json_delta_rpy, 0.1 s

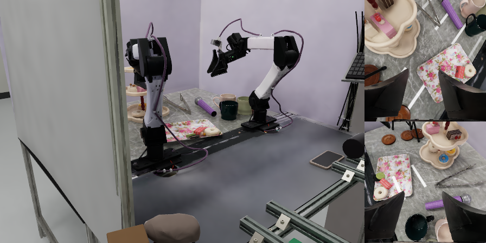R 251 -205 249, 47 81 -35, 86 -50 0, 87. L 295 118 222, 41 -71 -58, -79 -59 15, 65. Camera -881 879 583, 73 -58 -36, -62 -78 0

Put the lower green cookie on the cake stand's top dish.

{"right": {"grip": 1.00}, "left": {"position": {"x": -23.3, "y": -6.0, "z": -13.5}, "rotation": {"roll": 1.1, "pitch": 1.9, "yaw": -0.3}, "grip": 0.76}}
